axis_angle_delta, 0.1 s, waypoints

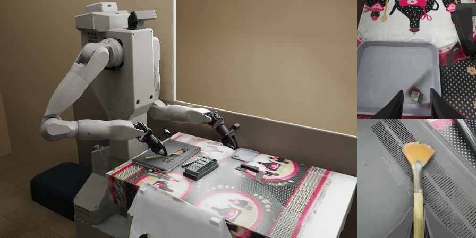R 309 -46 41, 39 52 -76, 80 -60 0, 12. L 613 218 58, 73 -1 -68, 1 -100 1, 31. Camera 1354 -1455 888, -53 78 -34, 83 56 0

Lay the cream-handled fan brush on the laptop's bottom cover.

right position: 0.2 0.2 0.3; rotation: 0.88 0.47 0.01 0.5; gripper: 2.8
left position: 0.0 0.0 0.0; rotation: 0.45 0.65 -0.61 0.5; gripper: 3.2
